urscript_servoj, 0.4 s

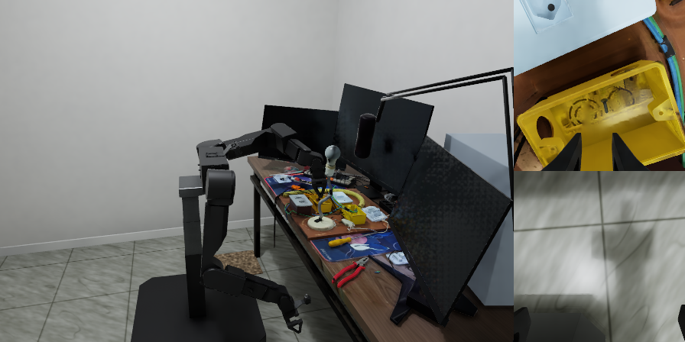R joints 7 11 -3 -72 -10 7 44, 421 -299 -398, 38 1 -92, 0 -100 -1, 99. L joints 100 -7 -99 86 112 58 -67, 602 -34 88, 15 -6 -99, -32 -95 1, 20. Torso joints 180. Base. Camera 0 -1617 815, 17 92 -34, 98 -18 0
servoj([0.1261, 0.1969, -0.0591, -1.2613, -0.1758, 0.1208, 0.7612]) # right
rq_move(3) # right
servoj([1.7405, -0.1269, -1.7258, 1.4981, 1.9573, 1.0081, -1.1715]) # left
rq_move(203) # left
set_torso([0.180])
set_base([0.000, 0.000, 0.0000])

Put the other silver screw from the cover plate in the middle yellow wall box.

servoj([1.7933, -0.2937, -1.7642, 1.5986, 1.9424, 0.8430, -1.2288]) # left
rq_move(201) # left
set_base([0.000, 0.000, -0.0002])
